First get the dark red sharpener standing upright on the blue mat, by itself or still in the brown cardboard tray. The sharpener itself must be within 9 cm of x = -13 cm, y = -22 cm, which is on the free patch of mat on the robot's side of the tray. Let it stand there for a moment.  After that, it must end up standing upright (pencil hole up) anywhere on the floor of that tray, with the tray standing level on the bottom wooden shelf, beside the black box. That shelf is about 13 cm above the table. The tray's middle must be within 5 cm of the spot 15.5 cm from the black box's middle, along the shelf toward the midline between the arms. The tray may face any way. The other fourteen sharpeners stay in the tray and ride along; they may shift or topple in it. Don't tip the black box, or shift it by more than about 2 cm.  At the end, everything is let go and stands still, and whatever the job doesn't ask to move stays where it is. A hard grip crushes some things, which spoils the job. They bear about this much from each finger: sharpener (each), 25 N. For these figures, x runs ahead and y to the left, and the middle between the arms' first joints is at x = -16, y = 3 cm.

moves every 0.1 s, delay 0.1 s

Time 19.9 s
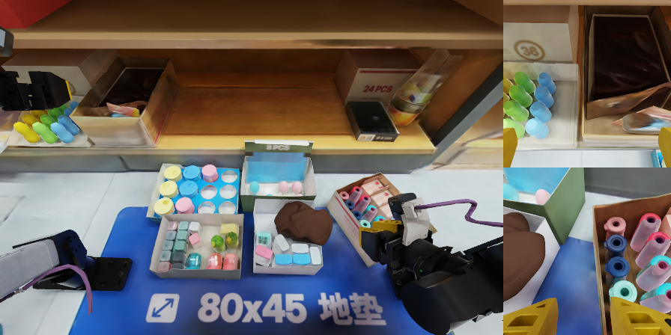C552 R563610296468561573594512532031 L392562351501553585600500499093

R515508509509500493500
R514510509509499492500
R511509508509498493500
R509509507509498493500
R509508507509497493500
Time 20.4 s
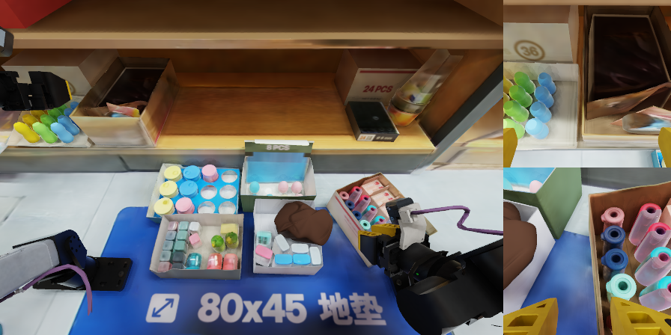C552 R564613296469561573594511532031 L392562351501553585600500499093

R510506507508498492500
R511505508507498492500
R511503508507499492500
R512503508507499492500
R513503508507499492500
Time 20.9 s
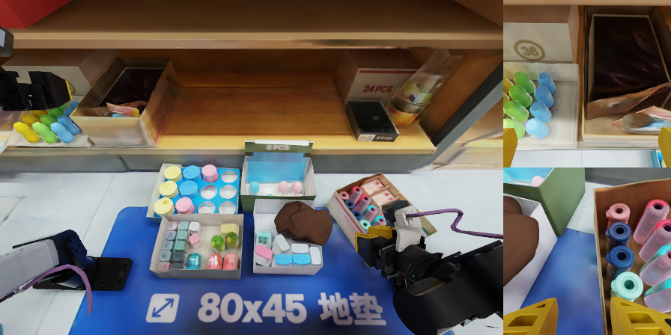C552 R563614295468561572594511533031 L392562351501553585600500499093

R514503508507499492500
R514503508507499492500
R513502508507499492500
R510500507506499494500
R507498506505500496500
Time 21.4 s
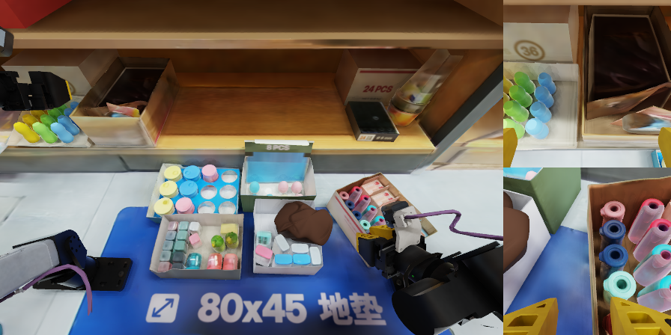C552 R565616296470561573594506534031 L392562351501553585600500499093

R505498504504500497500
R503498502
R501498501
hold
hold
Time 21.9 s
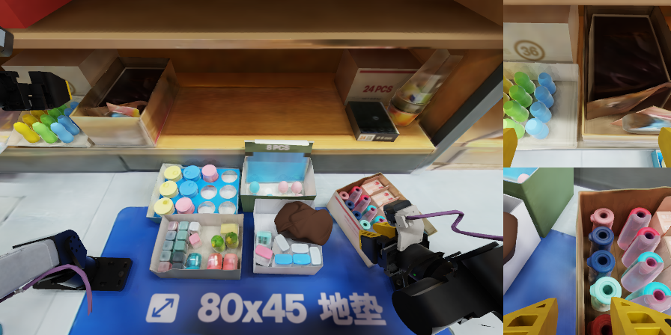C552 R567615298472558576594500534031 L392562351501553585600500499093

R498500499
R498500499
hold
R498500499
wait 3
R495505496499499502500
R493509494499498504500
R495513495499498503494
R498515498499499502494
R499510499
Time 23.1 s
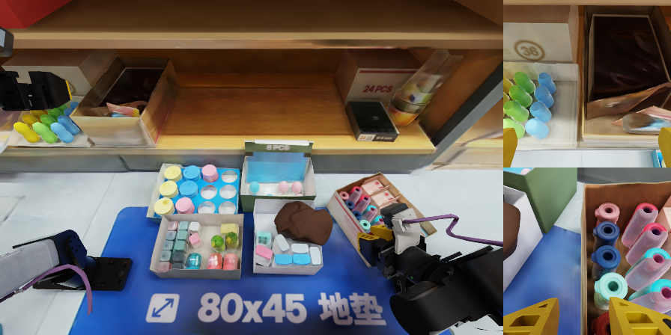C552 R566618297471558576593500536028 L392562351501553585600500499093

R498506499
R499506498498500501474
R499506498498501501474
R499506498498501501491
R499506498497501501500
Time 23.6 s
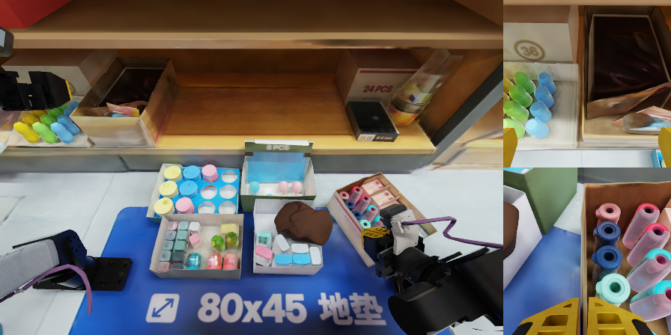C552 R566618297470557577593500536002 L392562351501553585600500499093

R499506498497501501500
R500506498497501501500
R501500498
R501493498499501500499
R501485498
R501477499500501500499
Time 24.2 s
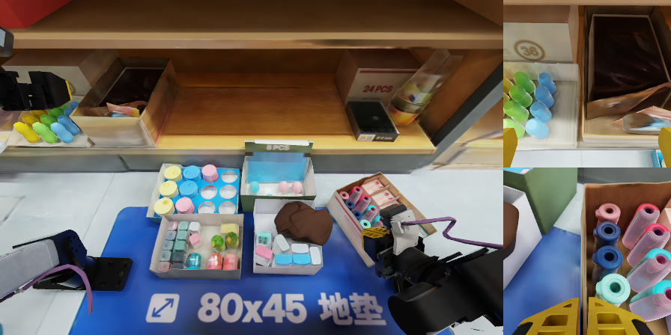C552 R566618297471557577593500536002 L392562351501553585600500499093

R500478499
R500482500503499498499
R501487501503499498499
R502488502504499498499
R501488502503499498499
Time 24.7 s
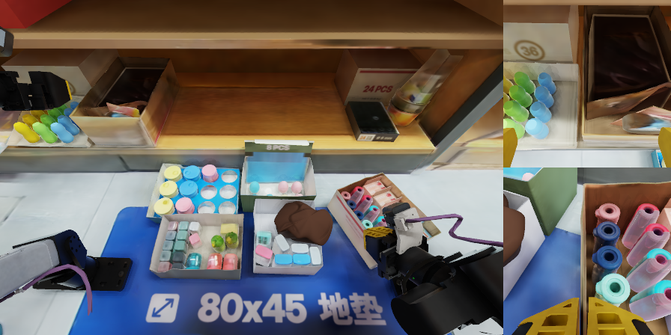C552 R566615296471558576594501535002 L392562351501553585600500499093

R500488502504499498499
R500488502504499498499
R500489502503499499499
R501492502503499499499
R502495503503499499499
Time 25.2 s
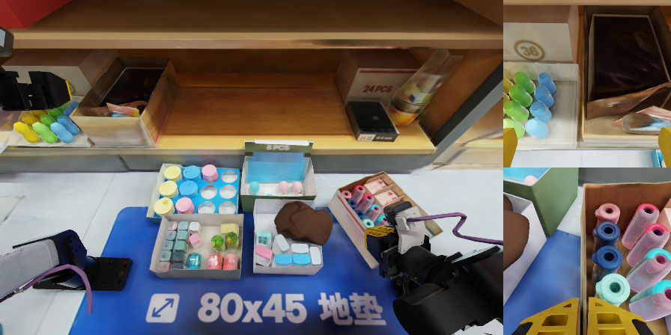C552 R566614296472559576594500535002 L392562351501553585600500499093

R501496502
R499496502
R499497501
R498498501
R499498501
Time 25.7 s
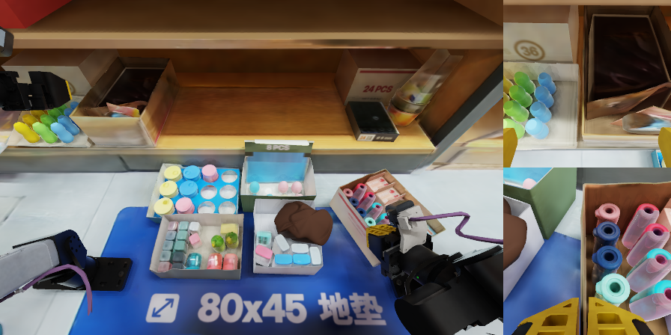C552 R566613297472557577594499535002 L392562351501553585600500499093

hold
hold
hold
hold
hold
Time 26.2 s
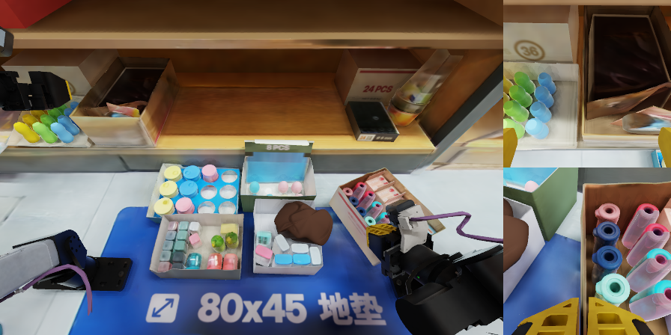C552 R566612297471557577593498536002 L392562351501553585600500499093

R501496501501500499499
R504491502502500497499
R505477503503500495499
R507466505504500493499
R506453507504499492499
R507448509505498491499
R507446512505496490499
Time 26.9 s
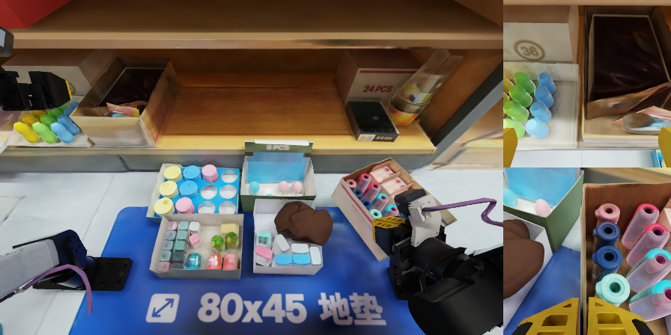C552 R565600297471556577593497537002 L392562351501553585600500499093

R505447512506494489499
R501449512504492490499
R495451511503491492499
R491456512502490494499
R488462511500488495499
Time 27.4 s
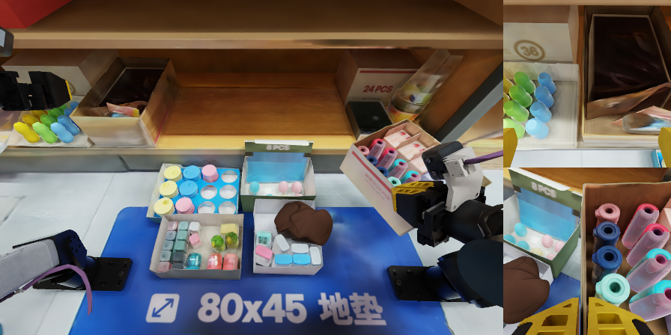C552 R564577302470554579591491541002 L392562351501553585600500499093

R483471512498487498499
R478476512497485501499
R473480512497484504499
R469480512497483507499
R464477514498481509499
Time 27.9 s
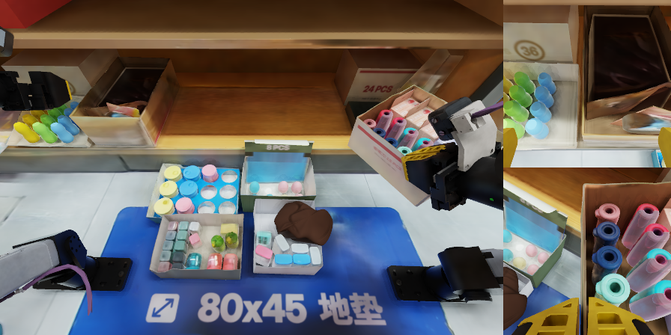C552 R566568311473556578587480545002 L392562351501553585600500499093

R460475517499480511499
R456473524501478513499
R452471529502477514499
R452469535504477516499
R451468535506478517499
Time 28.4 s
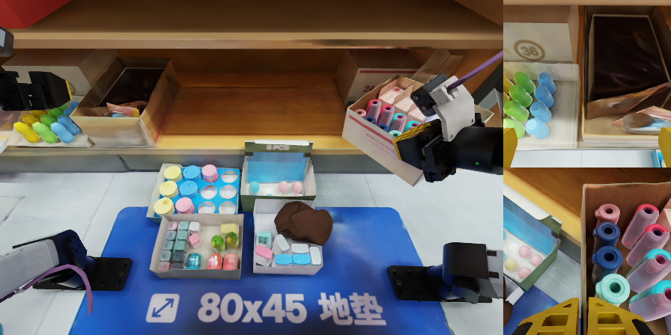C552 R566567322470562573583479552002 L392562351501553585600500499093

R453465532508479519499
R456463528510481519499
R460458525512484521499
R463457523512486520499
R465458521512488520499
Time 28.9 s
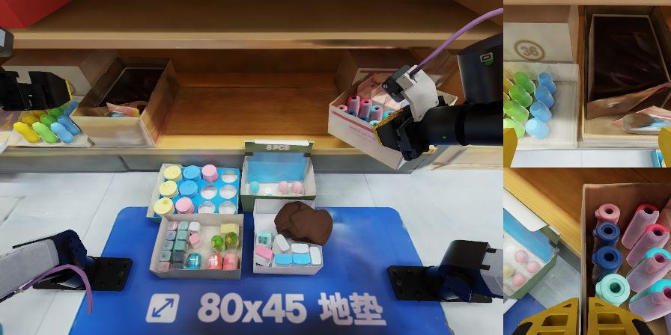C552 R562570332466566567578480559002 L392562351501553585600500499093

R466458520512489520499
R467458519512490520499
R468458517512490519499
R470458517512492519499
R473458516512494519499
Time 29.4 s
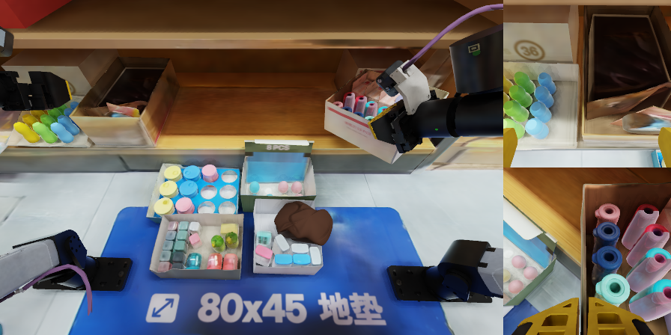C552 R562570336465566566577481560002 L392562351501553585600500499093

R475458516512495519499
R474459515512494519499
R473459515512494519499
R472459514512493519499
R472459513512493519499
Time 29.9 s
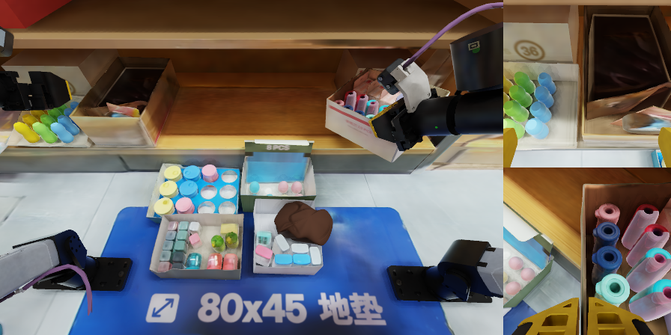C552 R562570337466566567578480559002 L392562351501553585600500499093

R472459513512493519499
R472458513512493519499
R472460513511493519499
R475465511510494517499
R478471509509495514499
R483476507508496512499
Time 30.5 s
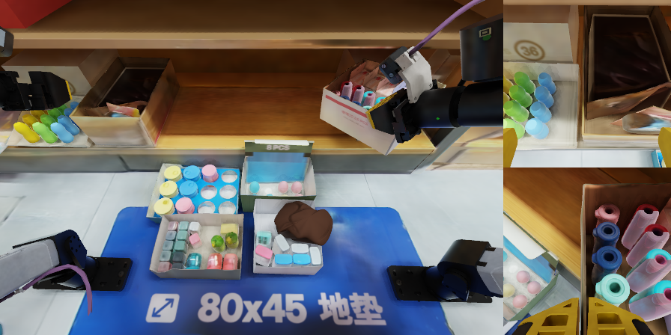C552 R559566339459561568578484561002 L392562351501553585600500499093

R487480507507497509499
R490483507507498507499
R494486506506500505499
R496490505504500504499
R498494503503501502499
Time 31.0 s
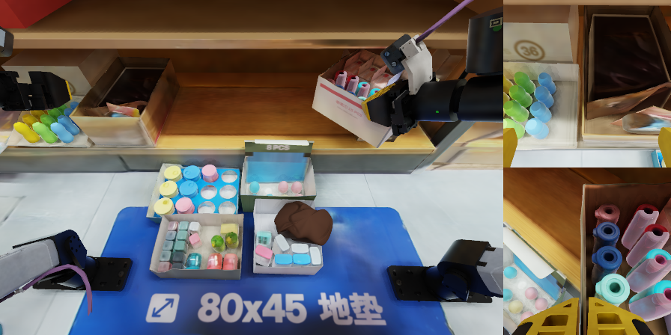C552 R556561340453554570577487562002 L392562351501553585600500499093

R500498501
hold
R501502499
R501502499
R501503499
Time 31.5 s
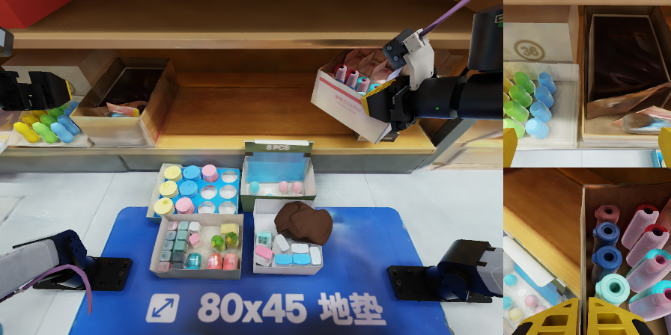C552 R555560341452551571578488562002 L392562351501553585600500499093

R502503500
R502503500
R502503500
R502502499
R502502500
R499507502499500498499
R496512504499499497499
R489520508499498496499
R484528511499497495499
R478533516499496495499
R476531519501495495499
R477525524503495496499
R477521527505495497499
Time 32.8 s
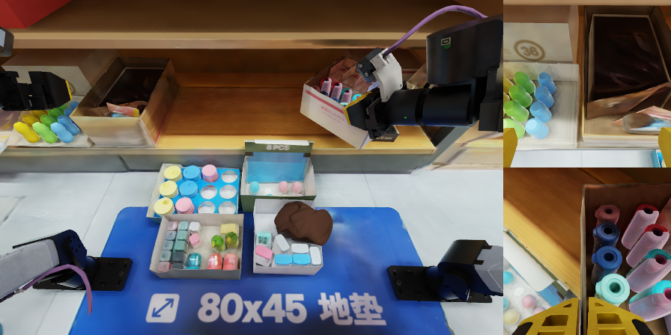C552 R550569346452555568576487564002 L392562351501553585600500499093

R477519526505496498499
R476520525504496499499
R474517522504497499499
R473515521504497499499
R474512521504499499499
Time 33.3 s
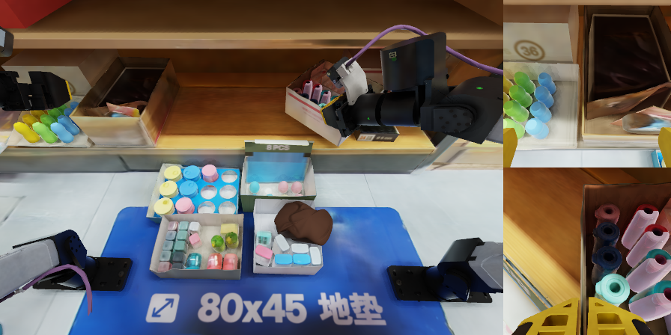C552 R542577355452554569575484565002 L392562351501553585600500499093

R475508523504501499499
R477506525504505500499
R478502527504508502499
R481497527504513503499
R484496526503517504499
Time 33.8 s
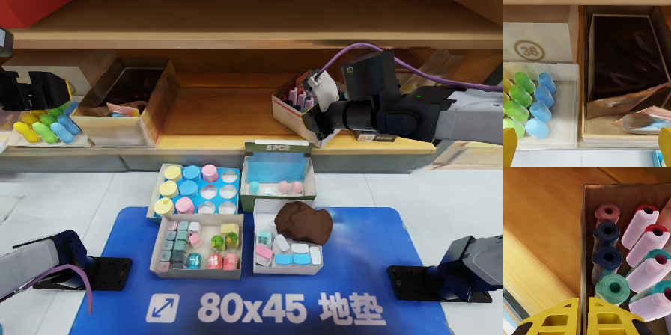C552 R534586362455556569576483563002 L392562351501553585600500499093

R491497523501521503499
R497500520499523503499
R502500517498525502499
R506501514497525502499
R509502510497525501499
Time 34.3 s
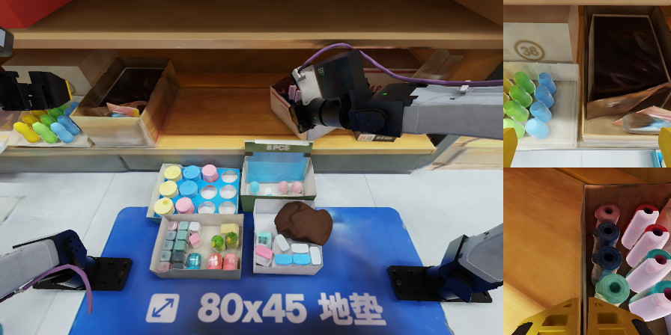C552 R529586368468554578588487545002 L392562351501553585600500499093

R512505507496525500499
R514507505496526499499
R515508505495526498499
R516508504495525498499
R517508503496524498499
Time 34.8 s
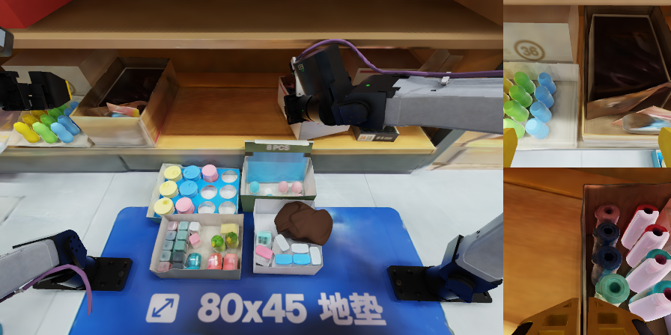C552 R529584371485553583598495521002 L392562351501553585600500499093

R517509501496522497499
R515511500496519495499
R513514499496515494499
R511517499496511492499
R512522497496507491499
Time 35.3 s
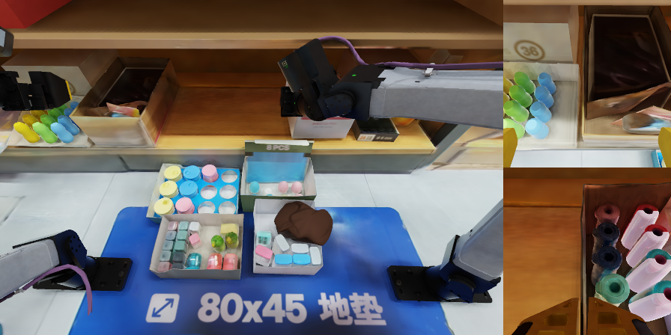C552 R530583372497553585600503501002 L392562351501553585600500499093

R511525497496505490499
R512524496496504489499
R512525495496504489499
R512525495496504489499
R512524495496504489499
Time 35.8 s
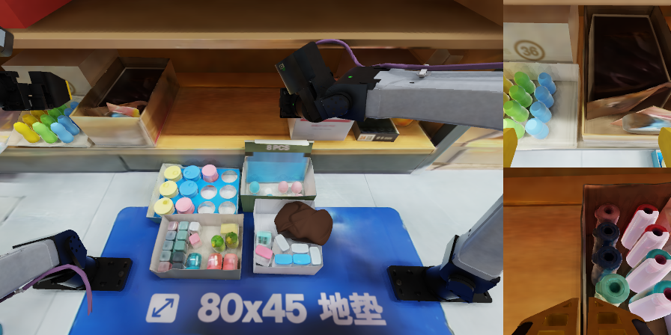C552 R530584372499554584600503499002 L392562351501553585600500499093

R512523496496504489519
R512523496496503489519
R510522495496502490514
R508523495494501491500
R505522494494499492500
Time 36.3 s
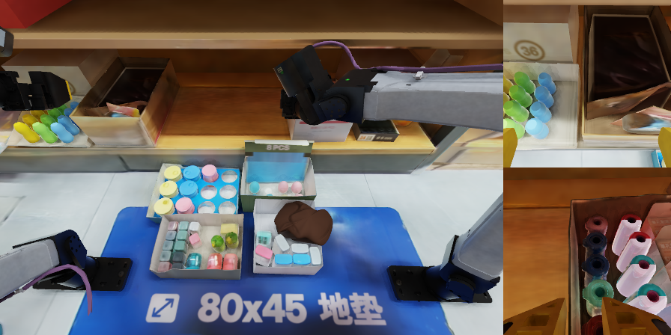C552 R532585373504552586600500495020 L392562351501553585600500499093

R505518495494499494500
R502521489491497496500
R499527484487494497500
R500518479491495499500
R501510473494496500500
R504505460496496500506
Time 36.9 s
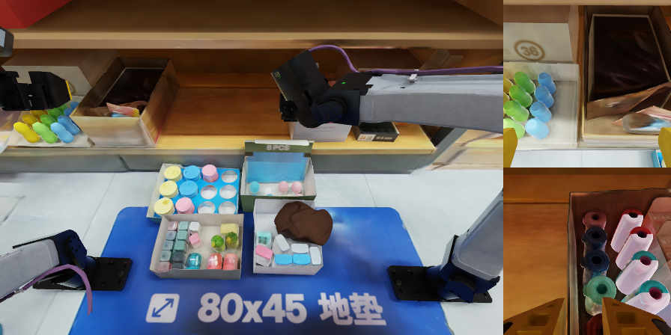C552 R532586372505552585600498495020 L392562351501553585600500499093

R506501451497497499506
R510487446496499499520
R513473445495501499517
R512459447494502501540
R512448448495503503539
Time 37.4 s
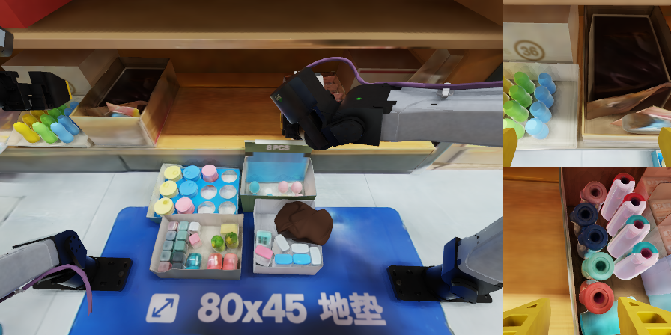C552 R532585355504554584600493500049 L392562351501553585600500499093

R506446464497502507536
R505446479501501509517
R507457491502502510507
R508466496503502509500
R507471498503502509500
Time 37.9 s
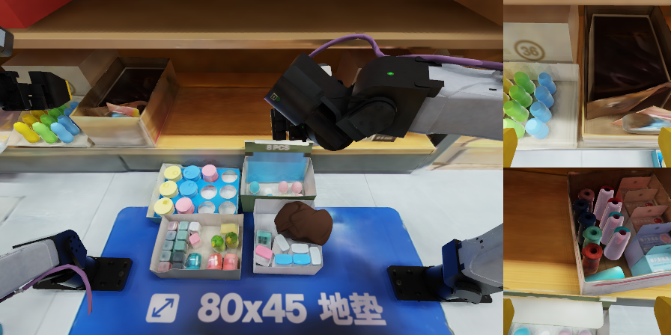C552 R531575344503558581600491503092 L392562351501553585600500499093

R505471499503502510500
R504470499504502510500
R504470499504502510500
R503472499504502509500
R502481500503502507500
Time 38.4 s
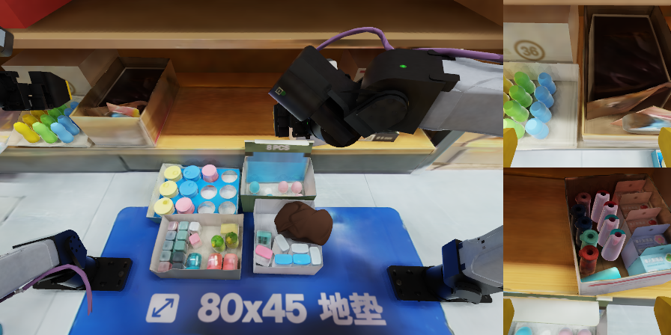C552 R532571343502557582600495501092 L392562351501553585600500499093

R501493501501501503500
R500503501
R499505500
R498504500
R498504500
R499504500
R499504500
R499504500
R499504500
R498504500
R499504500
R499504500
R499504500
R499504500
R499504500
R499504500
R499503500
R499502500
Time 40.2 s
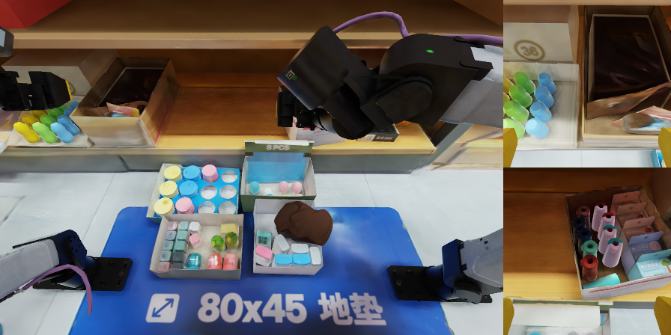C552 R532567343500556583600500500092 L392562351501553585600500499093

hold
hold
hold
hold
hold
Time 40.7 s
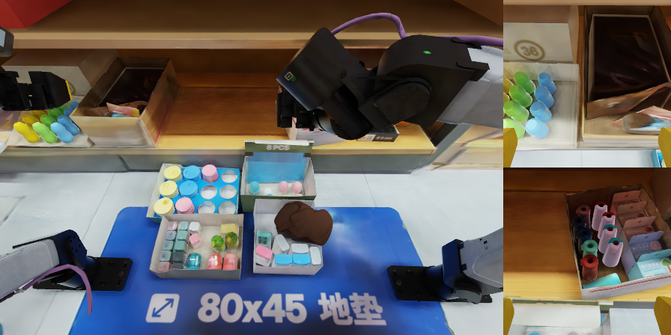C552 R532568343500556583600500500092 L392562351501553585600500499093

done
